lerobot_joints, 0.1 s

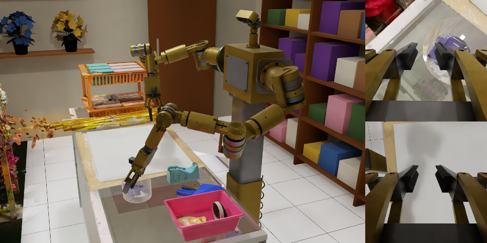R joints -20 62 49 -87 74 109 -24, 427 -153 199, 3 34 -94, 100 -7 0, 34. L joints 19 63 -31 -54 -67 70 10, 681 305 74, 33 -33 -88, -71 -70 0, 33. Camera 945 1675 872, -33 -88 -34, -94 35 0
{"right_j1.pos": -20.2, "right_j2.pos": 61.7, "right_j3.pos": 49.1, "right_j4.pos": -86.8, "right_j5.pos": 74.5, "right_j6.pos": 108.7, "right_j7.pos": -23.8, "right_grip.pos": 38, "left_j1.pos": 18.9, "left_j2.pos": 62.6, "left_j3.pos": -31.4, "left_j4.pos": -53.6, "left_j5.pos": -67.1, "left_j6.pos": 70.4, "left_j7.pos": 10.4, "left_grip.pos": 37}

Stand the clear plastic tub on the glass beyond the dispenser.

{"right_j1.pos": -20.2, "right_j2.pos": 61.7, "right_j3.pos": 49.1, "right_j4.pos": -86.8, "right_j5.pos": 74.5, "right_j6.pos": 108.7, "right_j7.pos": -23.8, "right_grip.pos": 38, "left_j1.pos": 18.9, "left_j2.pos": 62.6, "left_j3.pos": -31.4, "left_j4.pos": -53.5, "left_j5.pos": -67.1, "left_j6.pos": 70.4, "left_j7.pos": 10.4, "left_grip.pos": 38}
